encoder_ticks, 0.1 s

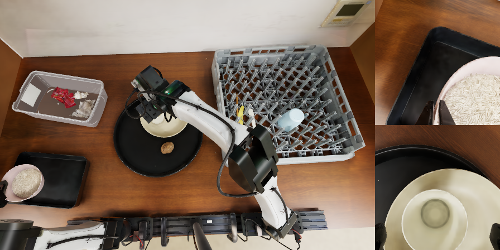R joints 43 130 115 -45 1 -1, 415 139 138, 38 34 -86, 68 -73 1, 91. L joints 84 106 72 -40 38 62, 151 621 123, 64 14 -75, 26 -97 4, 6. Camera 69 27 794, 37 -1 -93, -4 -100 0
2538,3530,3361,1536,2058,2042,91,2999,3251,2872,1588,2477,2748,6

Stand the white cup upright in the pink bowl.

2538,3529,3356,1539,2055,2040,92,2999,3251,2872,1588,2477,2748,0
